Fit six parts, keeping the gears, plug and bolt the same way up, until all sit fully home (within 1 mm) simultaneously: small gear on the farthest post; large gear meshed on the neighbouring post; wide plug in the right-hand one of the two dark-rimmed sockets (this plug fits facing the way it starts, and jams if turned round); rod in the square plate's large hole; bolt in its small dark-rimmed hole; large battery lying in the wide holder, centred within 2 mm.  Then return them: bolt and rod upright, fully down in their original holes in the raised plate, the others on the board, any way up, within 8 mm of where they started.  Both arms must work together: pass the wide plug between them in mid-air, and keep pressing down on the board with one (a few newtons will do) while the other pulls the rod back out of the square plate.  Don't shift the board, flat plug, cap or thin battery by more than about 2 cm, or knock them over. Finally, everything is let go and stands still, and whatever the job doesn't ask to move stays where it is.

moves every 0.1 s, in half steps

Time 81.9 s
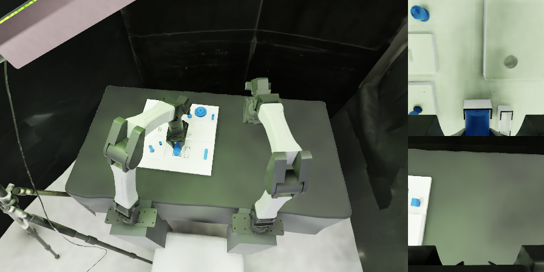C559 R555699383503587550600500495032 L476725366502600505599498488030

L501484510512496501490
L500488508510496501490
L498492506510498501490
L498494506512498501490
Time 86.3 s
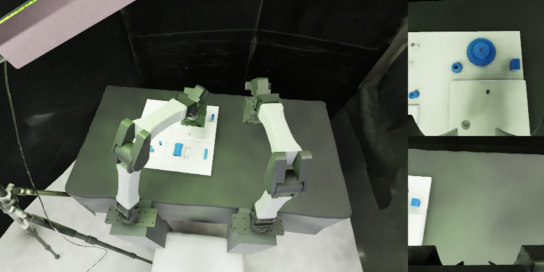C559 R555699383503587550600500495032 L496715391506587549599501487052

L572490574520502495500
L570490571518502495500
L572492571518502495500
L570496569518504495500
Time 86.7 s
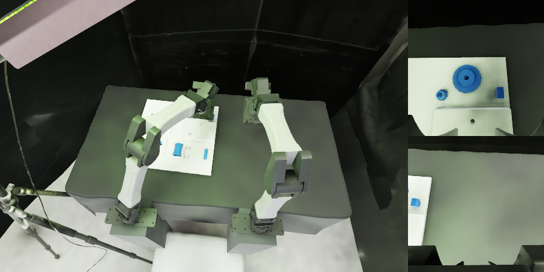C559 R555699383503587550600500495032 L505715402507581558599501487052

L557498553514504497500
L550502546512504497500
L546504540510504498500
L546504540510504498500
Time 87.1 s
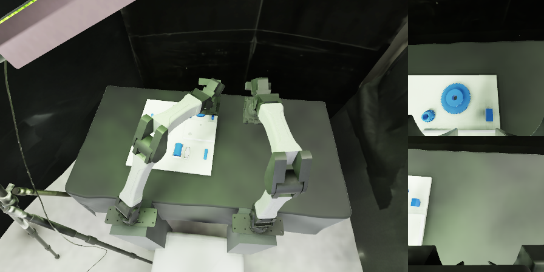C559 R555699383503587550600500495032 L511715410508577564599500488052

L535504528506506500500
L529512517504506500500
L522520509500506500500
L520524507
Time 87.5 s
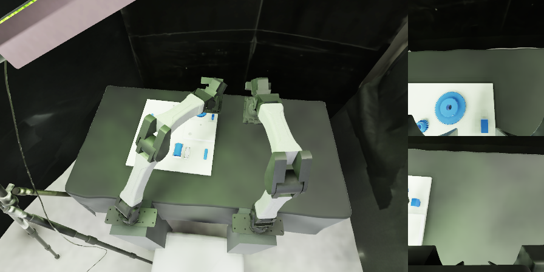C559 R555699383503587550600500495032 L514715413508575566599500488052

L520532505498506500500
L518534503498506502500
L518534503498506502500
L516538499498506502500
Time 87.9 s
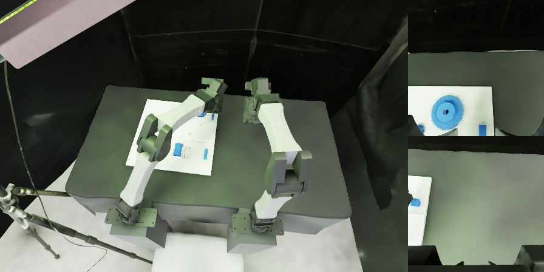C559 R555699383503587550600500495032 L515717415509573568599499488052

L514540497496506502500
L512538493494508504500
L512532491494508504500
L512530491494508504500
